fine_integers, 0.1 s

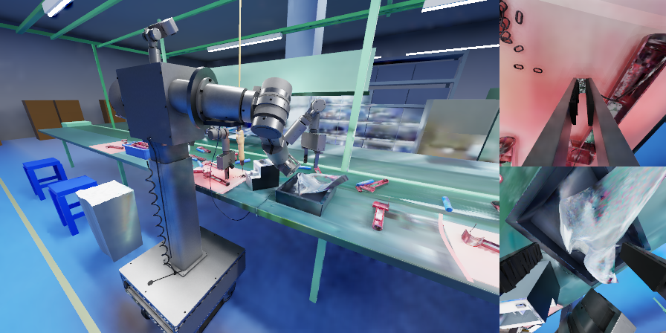R 419 -542 184, -7 -3 -100, -68 -73 7, 96. L 304 -37 25, 0 0 -100, -98 -20 0, 8. Camera -570 -795 518, 78 52 -34, 55 -84 0
41910,-54212,18352,28735,-11297,-851,9593,30442,-3744,2466,-24315,19866,58,826

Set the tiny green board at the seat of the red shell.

41910,-54212,18352,28735,-11297,-851,9592,30439,-3736,3864,-24312,19885,39,592
